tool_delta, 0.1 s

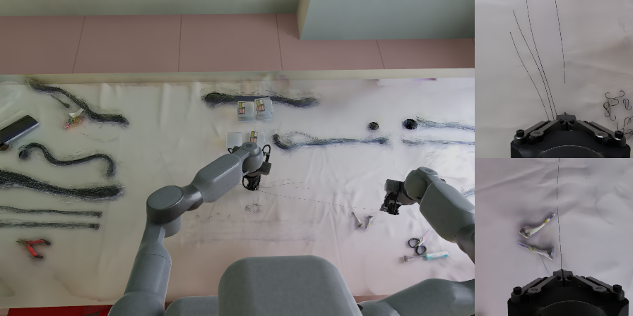R 578 1245 362, -1 100 0, 22 0 98, 0. L 105 1303 465, 20 98 -5, -28 1 -96, 0. Camera 1312, 2 91 42, 100 -2 0

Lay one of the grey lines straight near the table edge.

R500500500500500500499 L500504497499500500499
